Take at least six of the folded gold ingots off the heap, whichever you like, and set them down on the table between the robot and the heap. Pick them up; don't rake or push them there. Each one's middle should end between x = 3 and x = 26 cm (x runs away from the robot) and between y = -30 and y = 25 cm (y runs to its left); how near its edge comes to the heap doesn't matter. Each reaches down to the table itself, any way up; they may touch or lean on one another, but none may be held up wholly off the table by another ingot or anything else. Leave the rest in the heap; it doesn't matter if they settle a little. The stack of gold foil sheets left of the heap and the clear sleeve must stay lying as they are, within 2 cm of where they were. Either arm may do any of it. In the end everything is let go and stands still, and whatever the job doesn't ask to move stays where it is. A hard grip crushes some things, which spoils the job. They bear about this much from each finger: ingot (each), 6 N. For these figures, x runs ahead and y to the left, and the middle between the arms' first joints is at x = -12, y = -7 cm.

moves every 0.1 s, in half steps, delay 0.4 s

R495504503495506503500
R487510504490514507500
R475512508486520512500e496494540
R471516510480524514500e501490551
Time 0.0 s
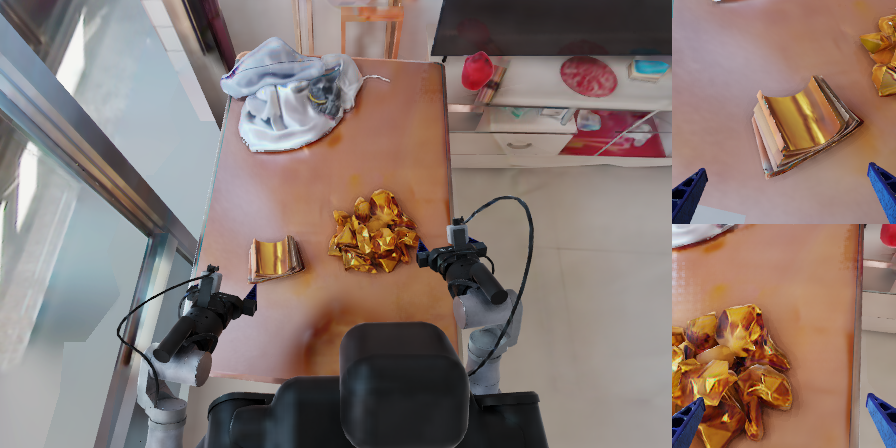C567 R564761354485556581599502517104e576758249 L434764328522558579597498475103e415737211

R470516513481524512500
R468516512479526513500
R467518510480526514487e486484556
R468516512480526514487e499480556
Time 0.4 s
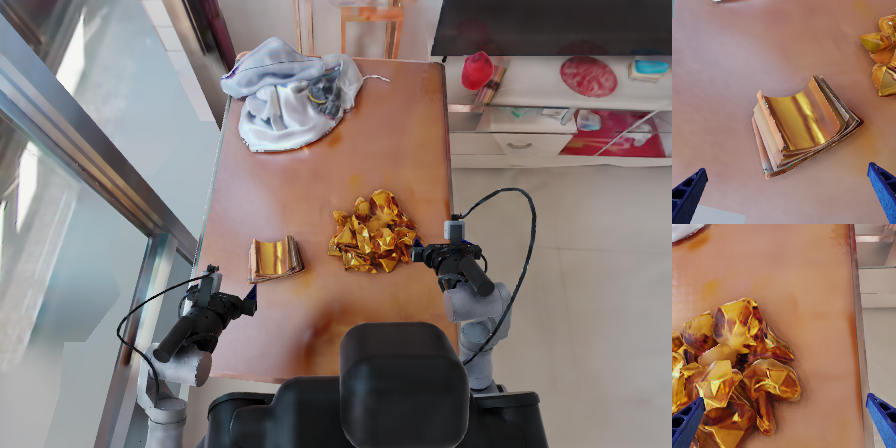C567 R562764355491563577599510504104e574758254 L434764328522558579597498475103e415737211

R474520511479524511492
R470516513479524513500
R470518511480526514500
R472518512480528514500e491474549
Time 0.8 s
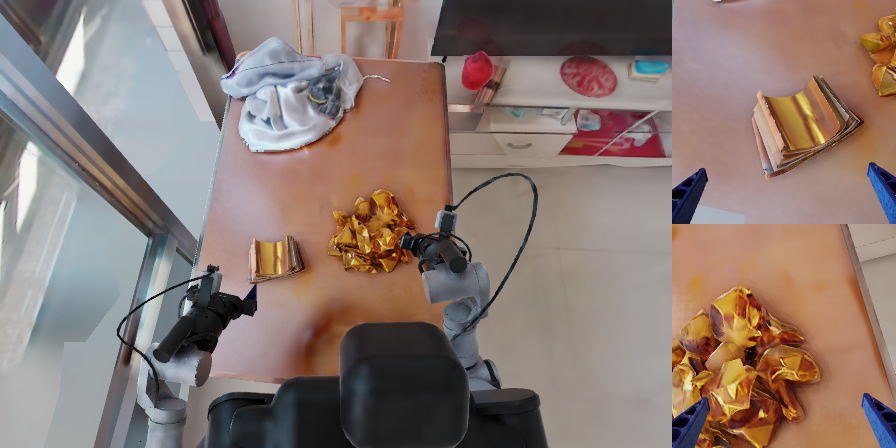C567 R556767357499573568596519481095e569755265 L434764328522558579597498475103e415737211

R483510506488516508500e514482533 Le500500500
Re521492514 Le500500500
Re521496507 Le500500500
R490508503489510505500
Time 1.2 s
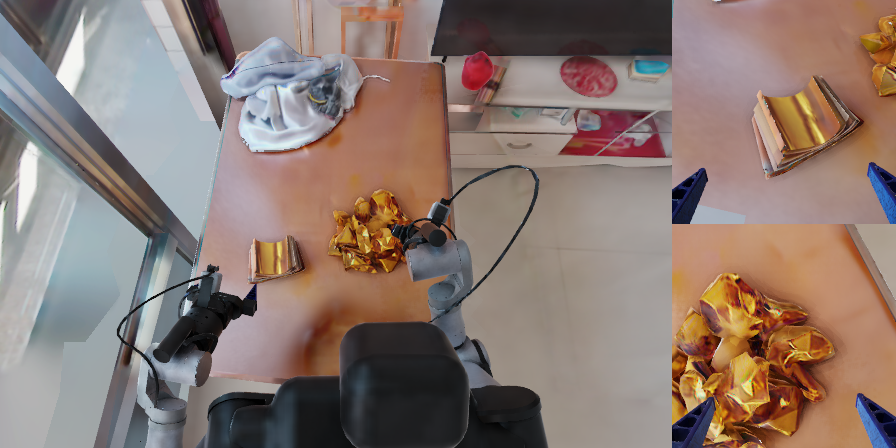C567 R550771359504583556588524460091e564751274 L434764328522558579597498475103e415737211

R490508503489510505500e547476532 Le500500500
R482510504486516507500
R491514509482522504500e544446556
R471518510479524513500e501456547
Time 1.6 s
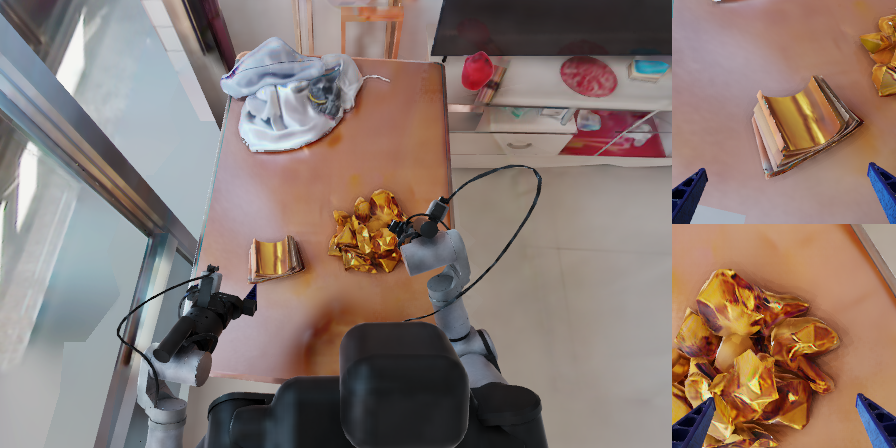C567 R549772359504585553585525454091e568747280 L434764328522558579597498475103e415737211

R479516513480528510500
R473518509479528513500
R471518510479528515500
R473518509479528515500e486460534
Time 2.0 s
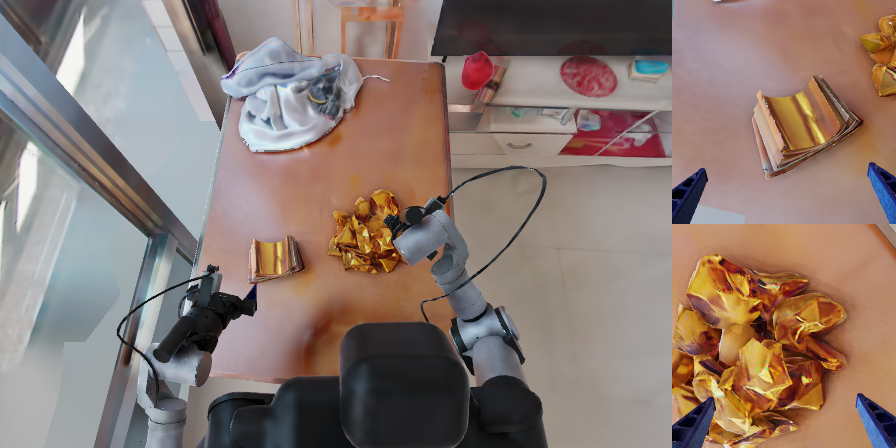C567 R544775360504591542576525439091e577739289 L434764328522558579597498475103e415737211

R482510504488516508500e509466527
R493508508490512503500
R485512505486516507500
R482510504487516509500
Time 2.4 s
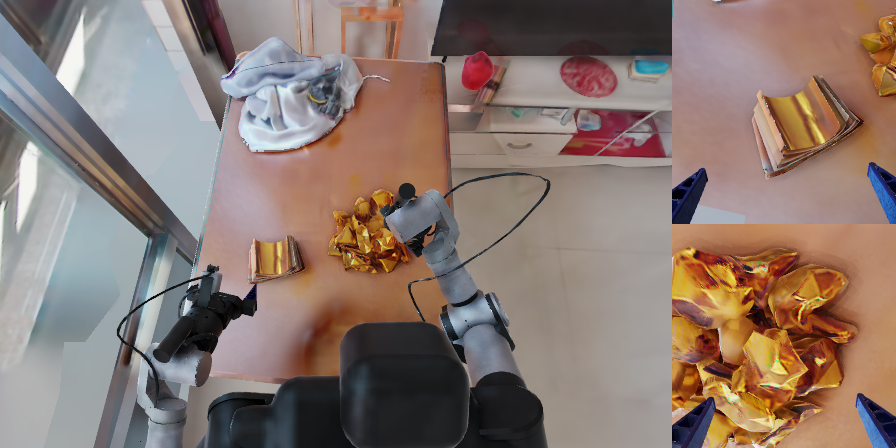C567 R539779362502596527559521422091e571734295 L434764328522558579597498475103e415737211

R490506503494510505500e509476513
R490504503494508505500e514474515
R498506505494508501500
R491506504493510504500
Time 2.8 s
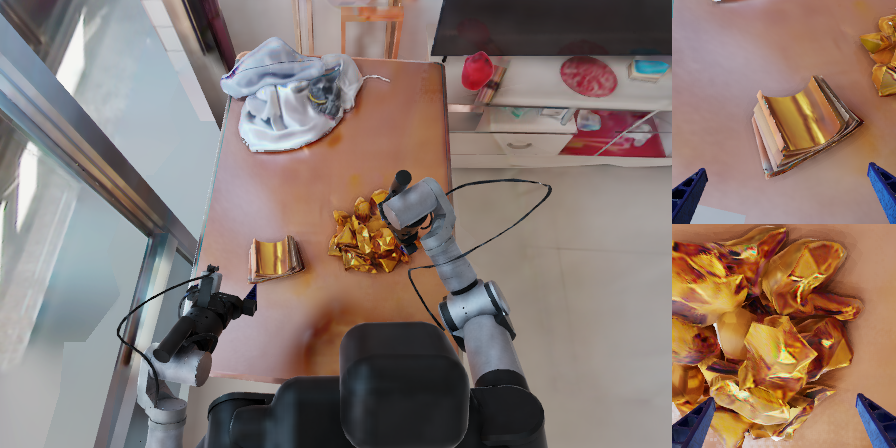C567 R536781363500598518549516414091e570728300 L434764328522558579597498475103e415737211

R488506504492510506500
R488504504492510506500e500476513
R490504503494508505500e505476511
R502502504
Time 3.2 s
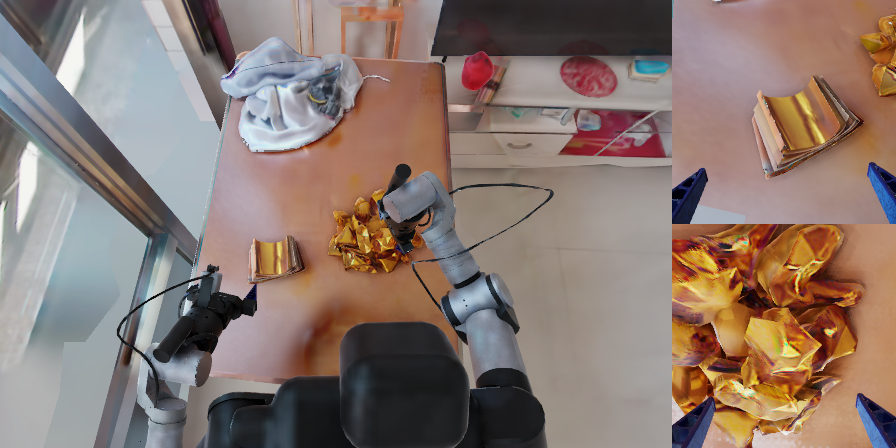C567 R534782364498599513542513410091e571723302 L434764328522558579597498475103e415737211

hold
hold
hold
R499516503
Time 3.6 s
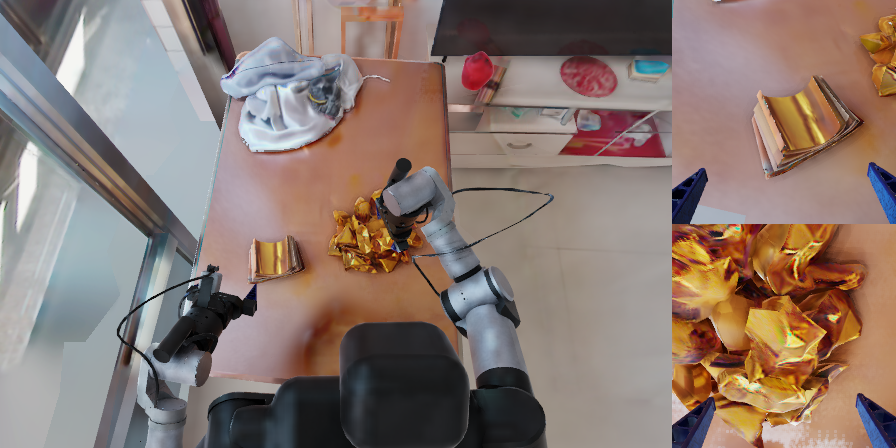C567 R532783365494599509536511407091e570720304 L434764328522558579597498475103e415737211

R499532503
R498554501
R496562502
R497554499
R497544499
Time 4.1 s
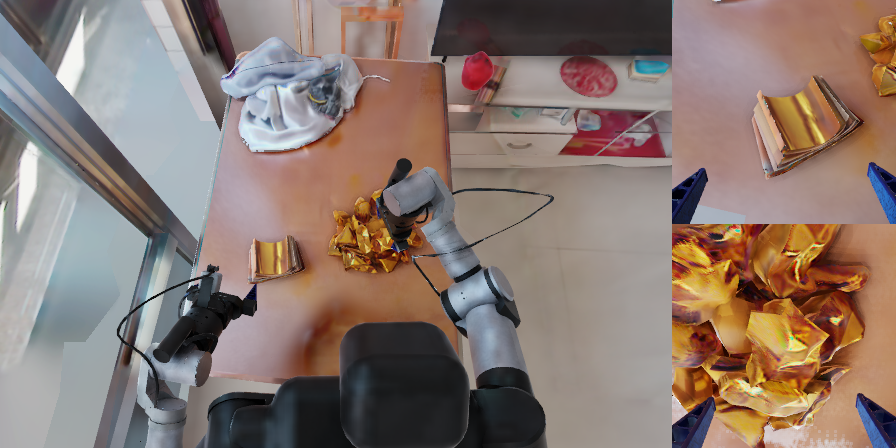C567 R532785365494599509536511407091e569720304 L434764328522558579597498475103e415737211

R498538501
R499530498
R498522501
R498520501
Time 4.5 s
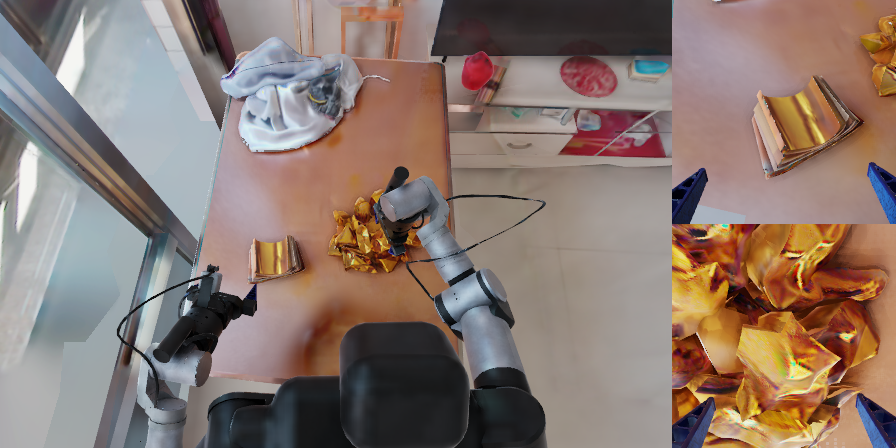C567 R531796366494599509536511407091e566722303 L434764328522558579597498475103e415737211

R498516501e498492505
R499508498e503492505
R505506502
R501510502
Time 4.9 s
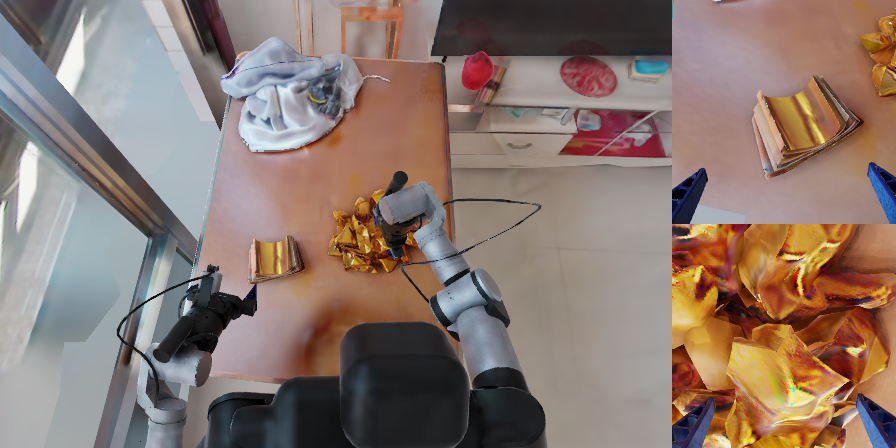C567 R531801366494599509536511407091e564722303 L434764328522558579597498475103e415737211

R497514499
R497512499
R497508499
R497502499500500500480
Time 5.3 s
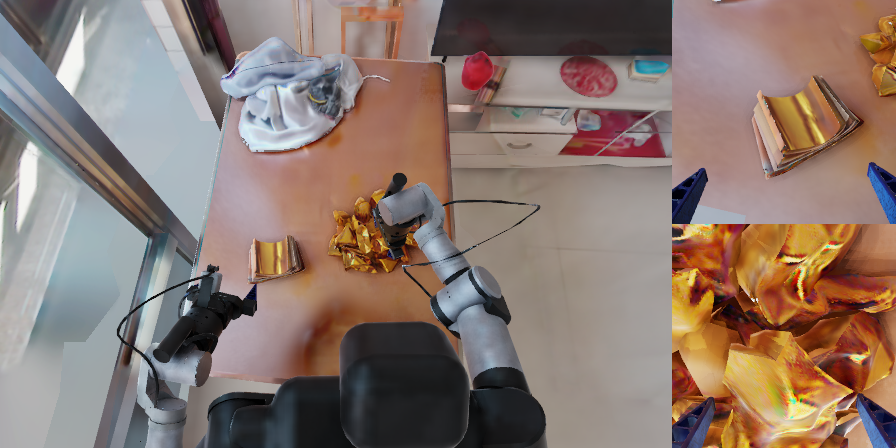C567 R531804366494599509536511407091e564721304 L434764328522558579597498475103e415737211

R497500499500500500480
R497500499500500500489
hold
hold
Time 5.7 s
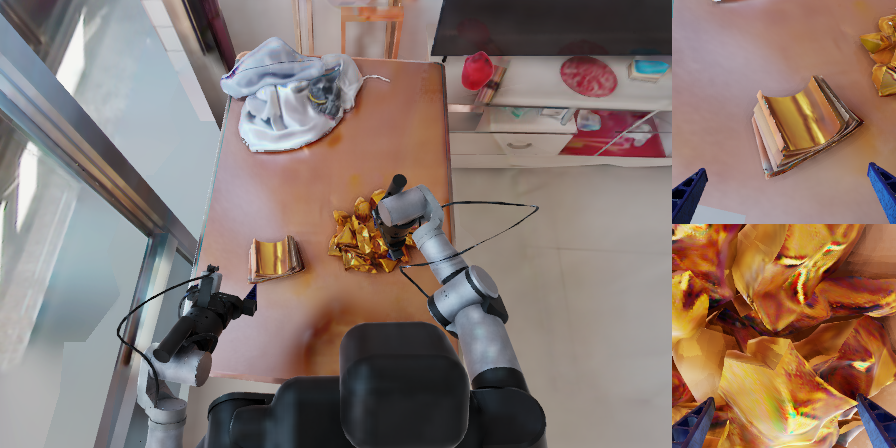C567 R531805367494599509536510407086e562720304 L434764328522558579597498475103e415737211

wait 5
R500480500
R500460500
R501434484
R499418462
R497448477
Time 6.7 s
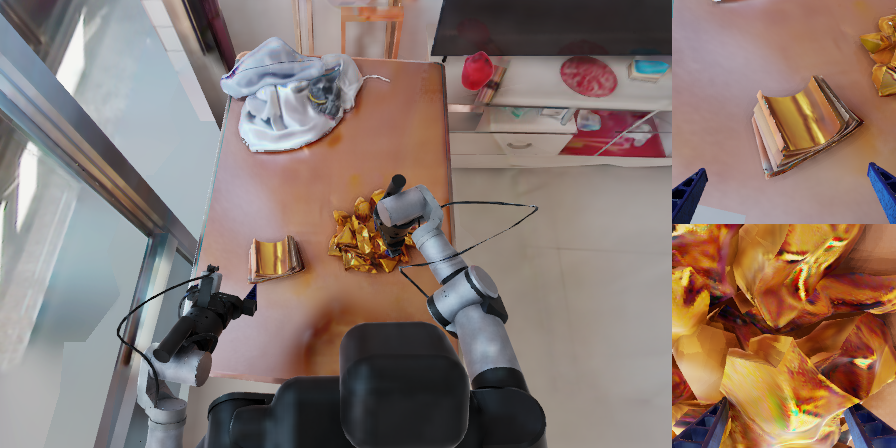C567 R531805366494599509536510407073e563721303 L434764328522558579597498475103e415737211

R495482498
hold
hold
hold
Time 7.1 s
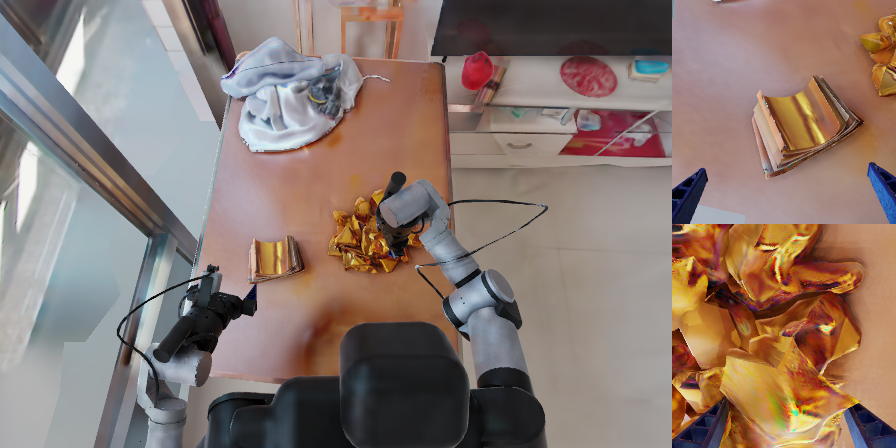C567 R531793362495600508535510407073e571723302 L434764328522558579597498475103e415737211

R502502477500494500500
R501506453500490500500
R501510435500486500500
R498510429500484500500
R499510431500484500500
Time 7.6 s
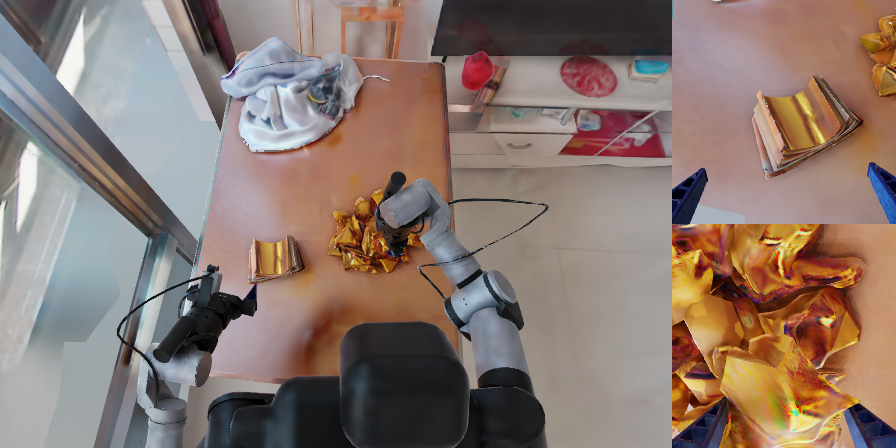C567 R531792361494599509536510407073e573724302 L434764328522558579597498475103e415737211

R497510432500484500500e547514477
R498510429500484500500e548506480
R502510432502484499500
R501510430500484500500
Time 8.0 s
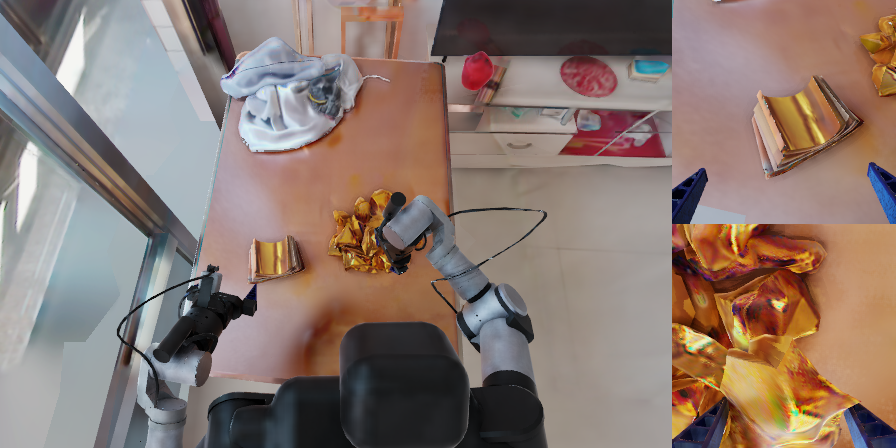C567 R531793348494599508545510411073e580730296 L434764328522558579597498475103e415737211

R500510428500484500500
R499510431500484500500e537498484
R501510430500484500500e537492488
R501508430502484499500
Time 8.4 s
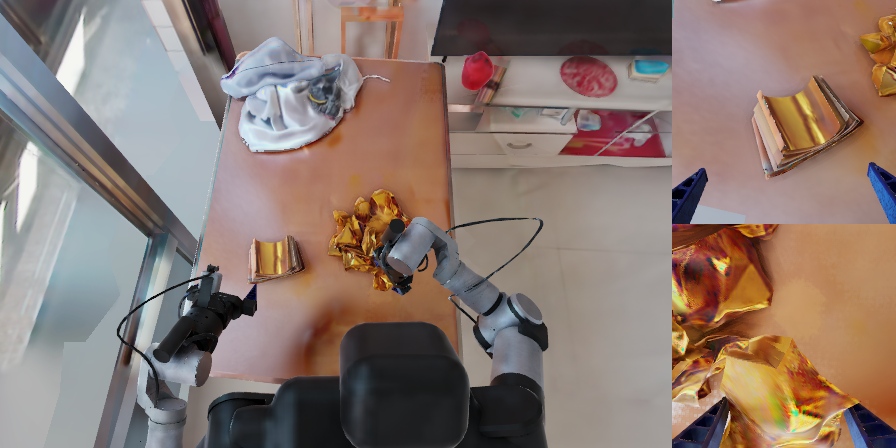C567 R531795334493599508555510417074e589733291 L434764328522558579597498475103e415737211

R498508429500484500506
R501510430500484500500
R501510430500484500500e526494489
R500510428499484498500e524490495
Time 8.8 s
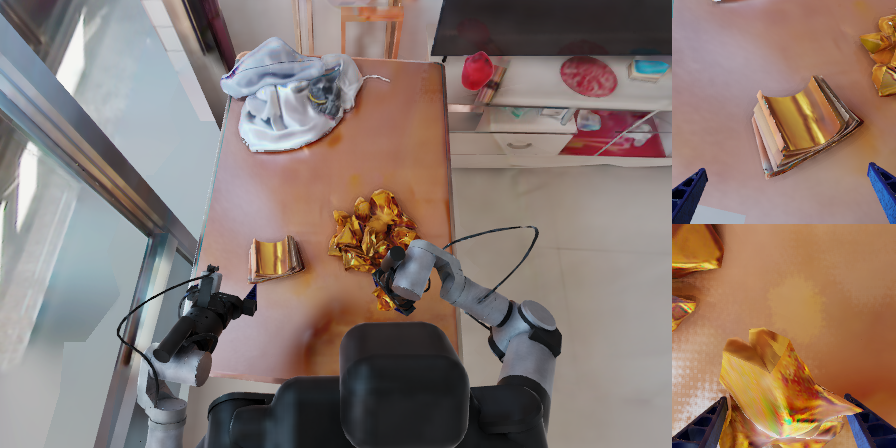C567 R531797320492599507563511423075e596734287 L434764328522558579597498475103e415737211

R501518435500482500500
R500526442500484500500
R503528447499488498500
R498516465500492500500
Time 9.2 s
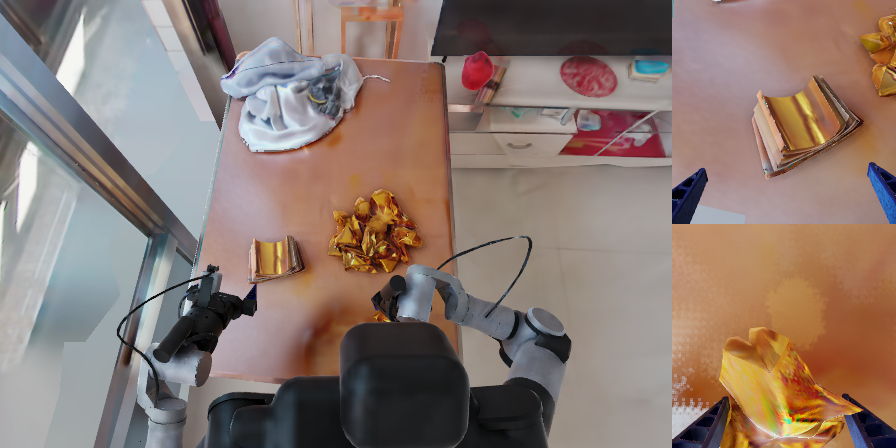C567 R531799305491599506571510431072e600735283 L434764328522558579597498475103e415737211

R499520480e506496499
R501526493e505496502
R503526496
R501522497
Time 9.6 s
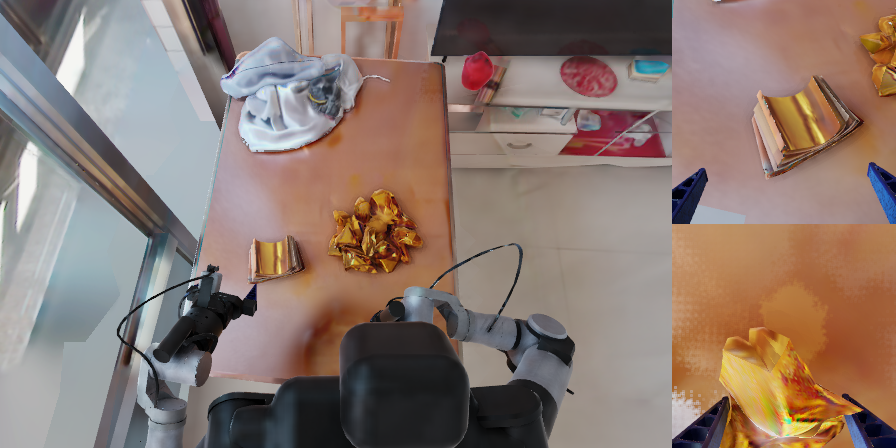C567 R531804294491599505578510438072e602736280 L434764328522558579597498475103e415737211

R500518496
R501514497
R499514498
R499514498
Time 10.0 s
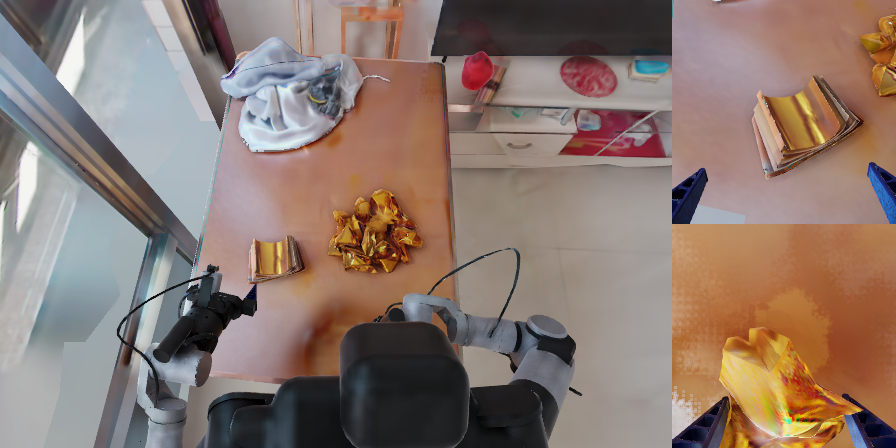C567 R531808293491599505578511439072e603736279 L434764328522558579597498475103e415737211

R498512496
R498510496
R499506498
R501504497
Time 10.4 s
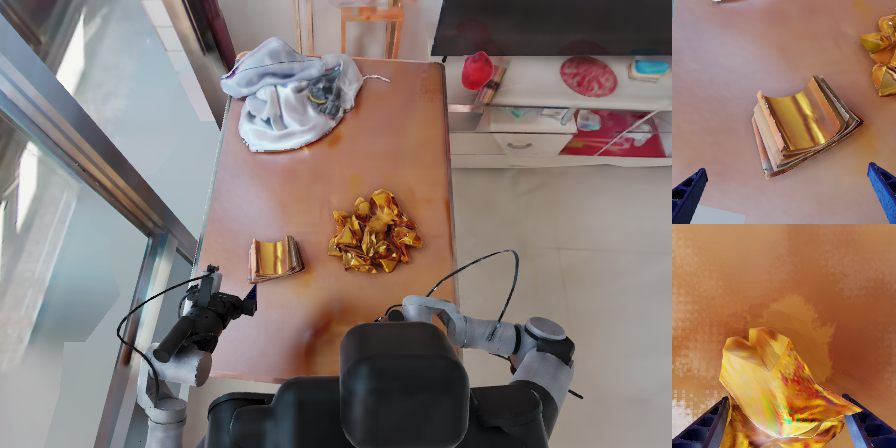C567 R531811292491599505578511439072e603737278 L434764328522558579597498475103e415737211

R501502497
R501502497
hold
hold
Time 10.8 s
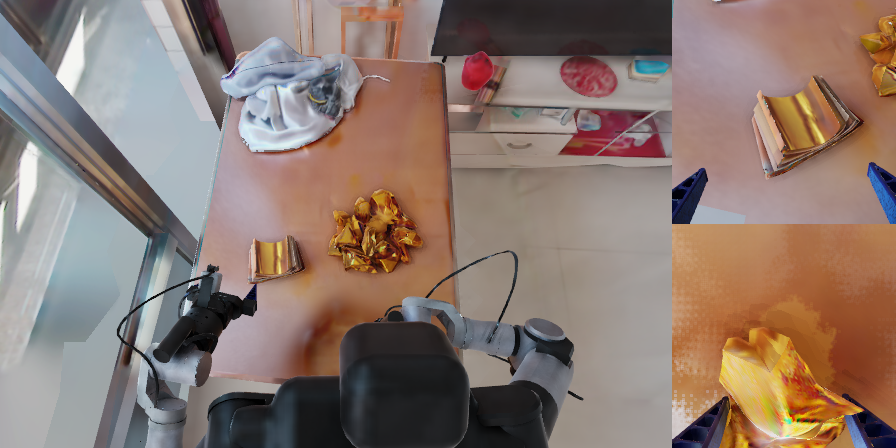C567 R531813292491599506578511439072e603738277 L434764328522558579597498475103e415737211

hold
R499502498500500500514
R499502498500500500513
R500500500500500500507
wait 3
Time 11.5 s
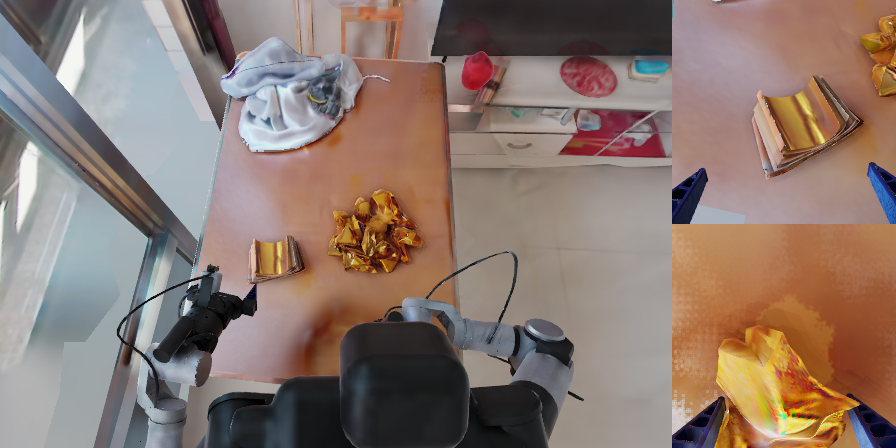C567 R531813291491599505579510439081e603738277 L434764328522558579597498475103e415737211

R501474502
R504450500
R504422504
R505404506
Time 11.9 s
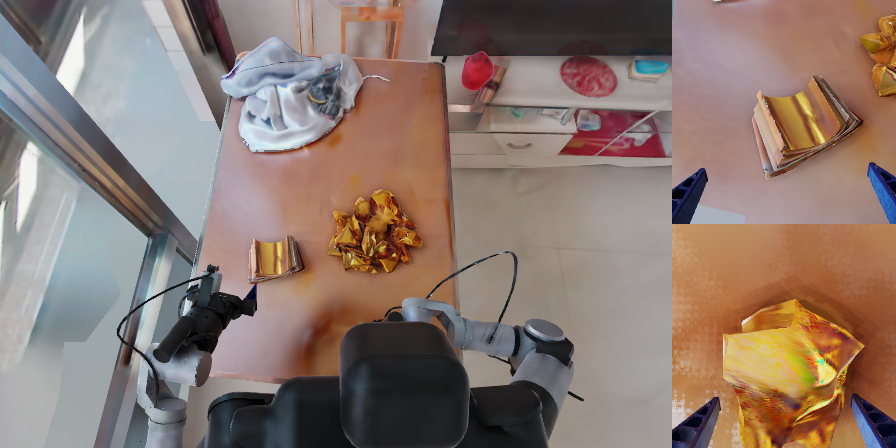C567 R531813291491599505579510439084e603737277 L434764328522558579597498475103e415737211

R500432540505492502500
R495472565510484502500
R496488569509486500500e496466536
R494492568506486499467e493466535
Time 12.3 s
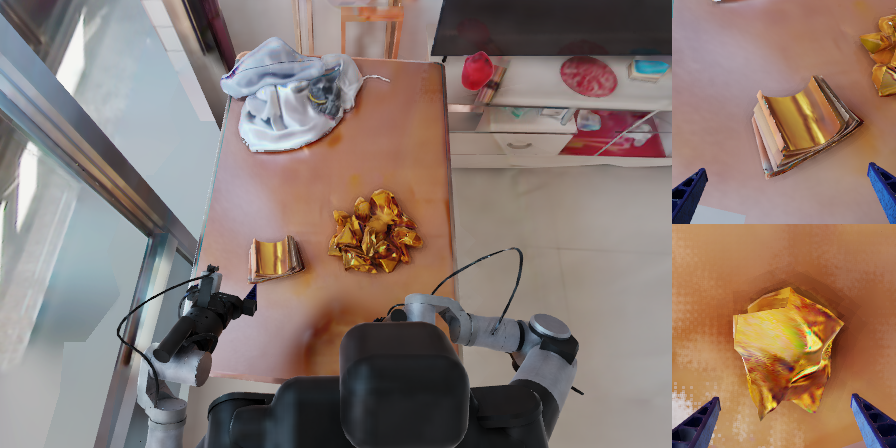C567 R533802291491600504578509439084e604734280 L434764328522558579597498475103e415737211

R496498573506484499467
R496500572507486501480
R494498572507486501500
R491498572506484499500
